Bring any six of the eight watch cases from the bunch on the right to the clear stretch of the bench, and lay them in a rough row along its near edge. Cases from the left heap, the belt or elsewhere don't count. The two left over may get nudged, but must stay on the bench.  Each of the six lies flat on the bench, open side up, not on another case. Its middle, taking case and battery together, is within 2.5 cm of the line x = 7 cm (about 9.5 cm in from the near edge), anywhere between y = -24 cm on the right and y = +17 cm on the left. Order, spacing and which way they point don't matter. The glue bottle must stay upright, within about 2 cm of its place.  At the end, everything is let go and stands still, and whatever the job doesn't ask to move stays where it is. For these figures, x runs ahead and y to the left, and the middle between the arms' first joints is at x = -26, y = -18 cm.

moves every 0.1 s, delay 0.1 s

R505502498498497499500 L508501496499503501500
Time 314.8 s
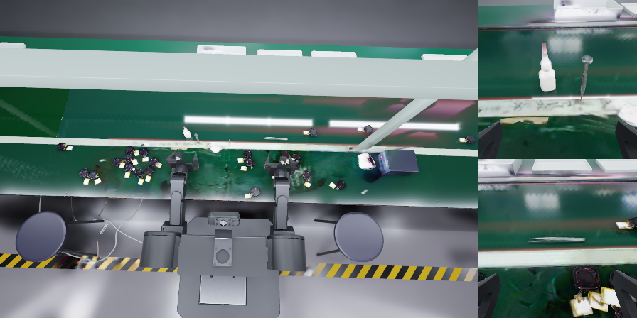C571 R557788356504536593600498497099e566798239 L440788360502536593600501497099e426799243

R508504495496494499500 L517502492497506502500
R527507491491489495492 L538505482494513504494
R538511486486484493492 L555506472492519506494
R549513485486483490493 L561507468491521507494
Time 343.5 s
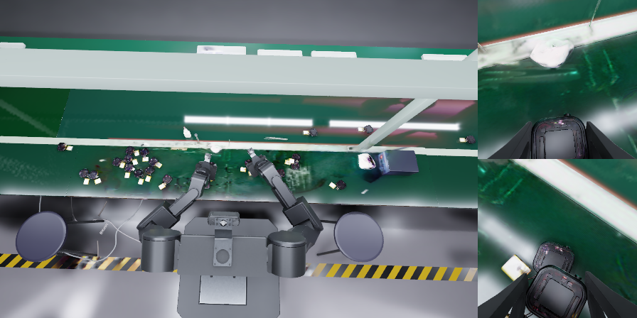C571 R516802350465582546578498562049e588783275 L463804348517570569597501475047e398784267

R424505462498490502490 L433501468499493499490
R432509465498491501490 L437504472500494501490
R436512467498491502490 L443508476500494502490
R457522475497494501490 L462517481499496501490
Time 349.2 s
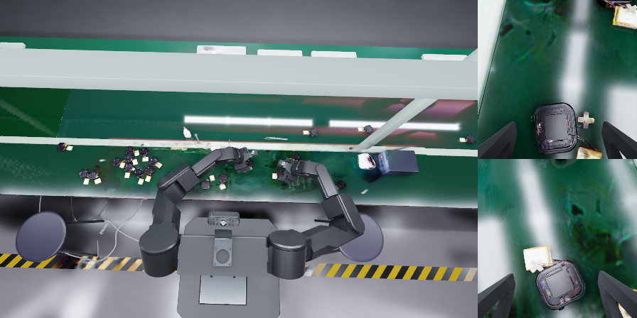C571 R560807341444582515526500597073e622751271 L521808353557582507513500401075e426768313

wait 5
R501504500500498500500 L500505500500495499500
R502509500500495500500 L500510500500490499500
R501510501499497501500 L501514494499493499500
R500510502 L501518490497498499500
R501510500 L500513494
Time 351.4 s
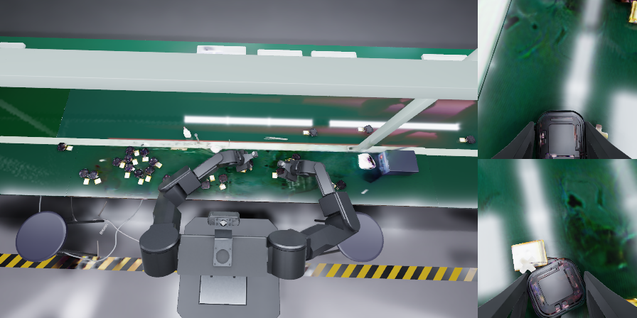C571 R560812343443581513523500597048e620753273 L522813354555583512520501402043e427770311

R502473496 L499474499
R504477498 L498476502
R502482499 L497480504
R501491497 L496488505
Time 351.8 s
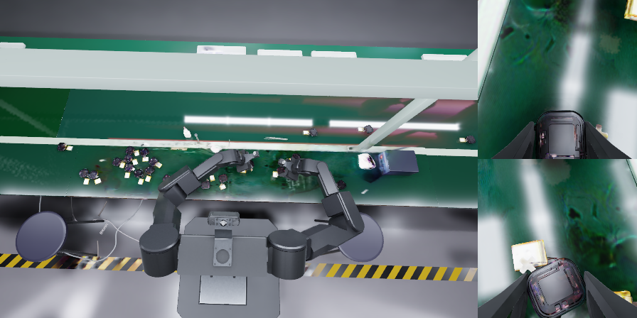C571 R560804342443581513523500597048e622750273 L523806352556582511520499402043e427770311

R501495497 L496494504
R501496498 L496496504
R502496499 L495496504
R502496499 L495496504
R502496499 L496496504
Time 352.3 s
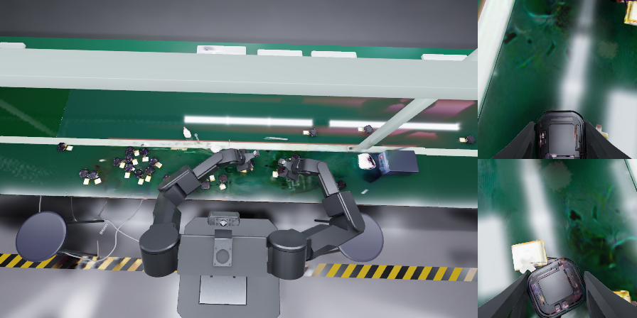C571 R560804342443581513522500598048e622749272 L523805352556582511520499402043e426769312

R501496499 L496497504
L496499503
L496500502
L496501502
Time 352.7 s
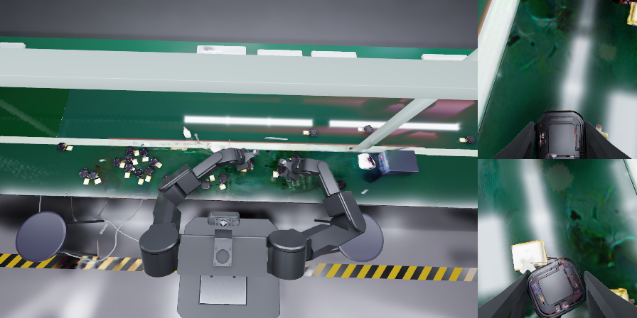C571 R560803341444582513521500598048e622749272 L523804353557582511520500402043e426769312

L498500501
hold
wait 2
R493501498 L491500497500499500490
R486500497 L482500495
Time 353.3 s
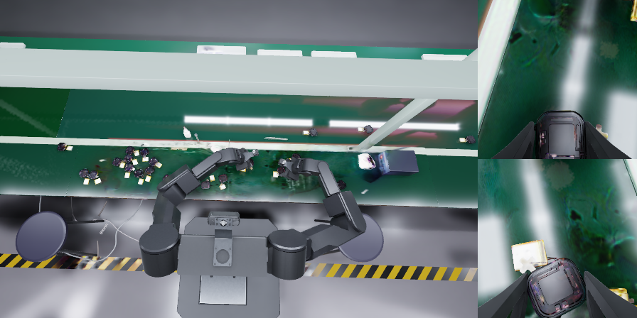C571 R560803342444582513522499597048e622749273 L522804353556582512521500402043e422769310

R466501491 L458502486500496500490
R450502486 L441506478499494500490
R436503480499495504490 L433509470498495500490
R433506476498495504490 L435506471499495500490
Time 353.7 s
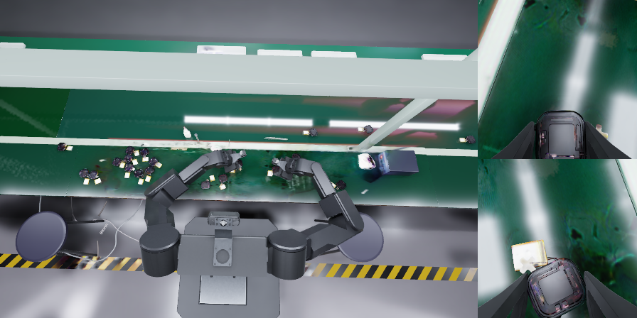C571 R547802340446583515523498597048e619753275 L500804349555582516528500404043e407769302

R438506478498497502490 L439500473500495499490
R438503478499496503490 L438502472500495499490
R438503479499496503490 L436504473499494500490e452488450
R440504479499497502490 L436505472498494500490e455483449
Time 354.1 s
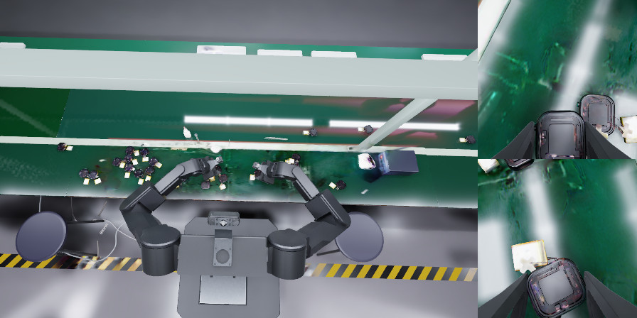C571 R525802336445582513522499598048e610762279 L474803341554582522536501407043e385764285

R445508480499497502490 L444508475499495500490
R450511481499497503490 L448513477499496501490
R466520485 L465520483498497501490
R477525488 L477526487498498502490
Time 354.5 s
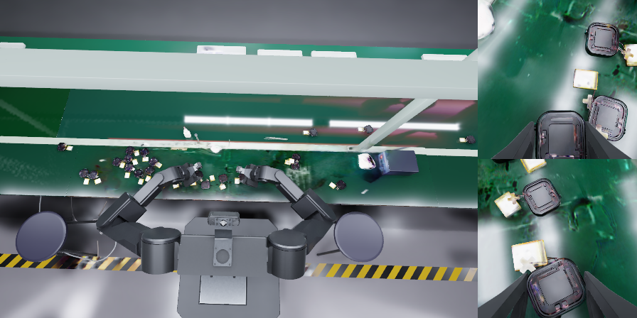C571 R508805331443581513519498598048e601771282 L453806334553581526542501409043e372758272

R489526492497501500490e486516491 L491526492
R495525495496501499490e489513492 L494526494497499501490
R496519496497501501490 L497521496
R498514500 L499518495497499500490
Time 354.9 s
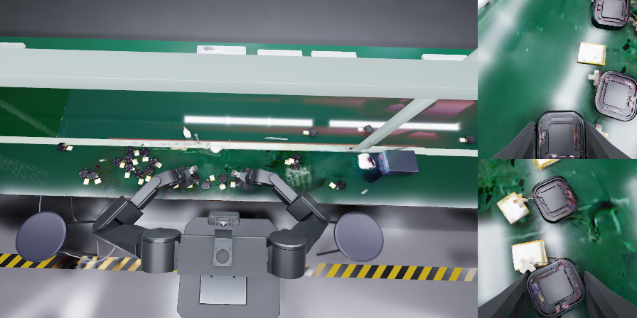C571 R506811330443582512519499598048e597774281 L450811334552581527543503410043e371756269

R498508498498501500517 L500513494497500500519
R497505497498501500517 L501510493497500500519
R496503497499501501513 L502509494498500500514
R496503497 L502509495
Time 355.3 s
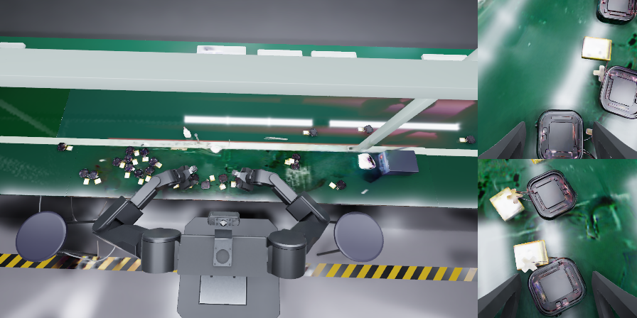C571 R506812330444582512519499598063e597775281 L450811334552581527543502410060e371757269

R496503497 L502509494
R496504497 L502509494
R496504497 L502509494
R497504497 L502508495
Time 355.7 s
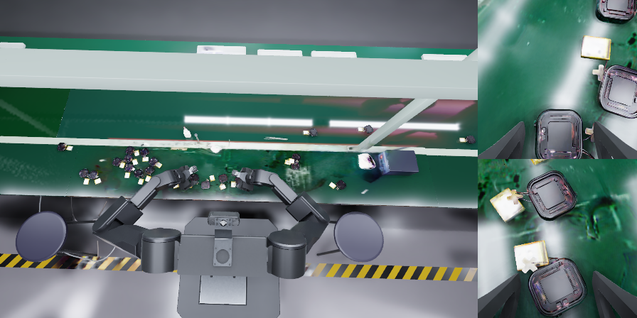C571 R505813330443582511519500598063e597775281 L450812333552581526543502410060e371757268

R499502499 L502506497
L502503499
L502502499
hold
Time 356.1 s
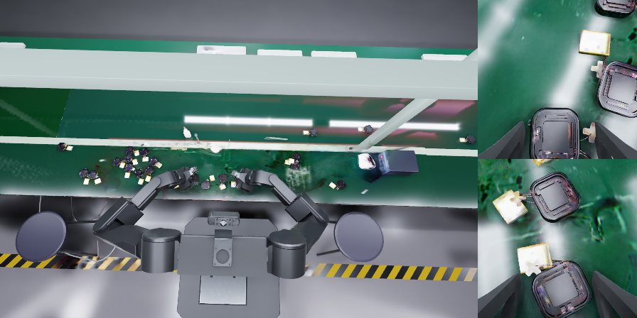C571 R505813329443581511519500598063e596776280 L450813333552582525543501410060e371757268

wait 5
R502493502500500500505 L501493502499500500505
R504485503500500500505 L501485505499500500505
R507470503 L496470504
R511458502 L491457503
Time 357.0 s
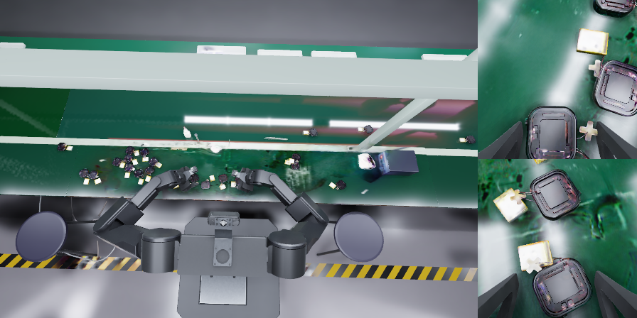C571 R506810328443582508520504598067e598774280 L451812331553582521543496410064e370755268

R522453504504499500500 L478450500505501501500
R530457502504499500500 L464452499506500502500
R525469502504500499500 L470464498504500502500
R517478501504500499500 L481475498503500502500
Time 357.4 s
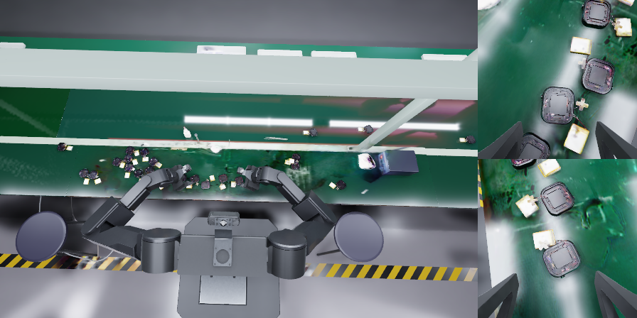C571 R515798328444582510521502598067e604770280 L442798330552582524543499410064e365747265

R505485501 L493485498
R504489502 L496489498
R504492503 L495491500
R504492503 L496491500
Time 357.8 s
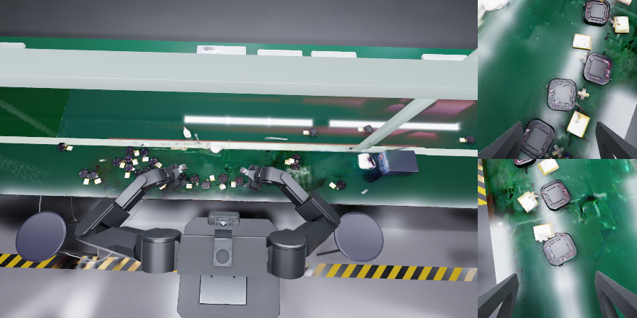C571 R515796327443582510520502598067e606768279 L441796330552582524543499410064e363743264

R503492503 L496491500
R503492503 L496491500
R502494502 L496494501
R501497500 L499497501
L499498501
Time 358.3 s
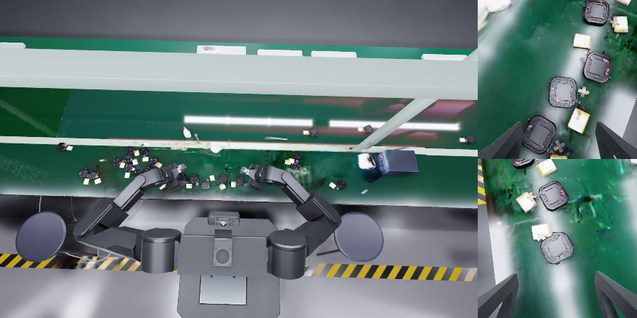C571 R516794328443582511520500598067e607767279 L440795330552582524543500410064e362742264

L500498501
L499498501
hold
hold
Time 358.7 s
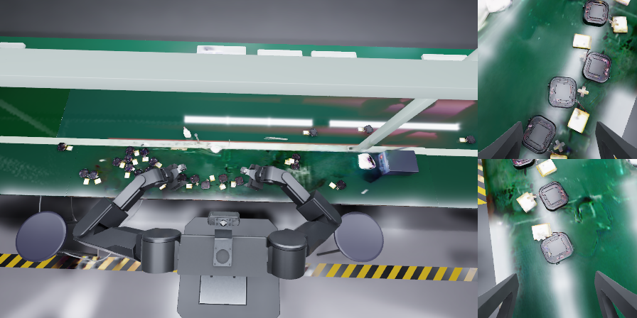C571 R516794328443582512520500598067e607767279 L440794330552582524543500410064e362742263

hold
hold
hold
hold
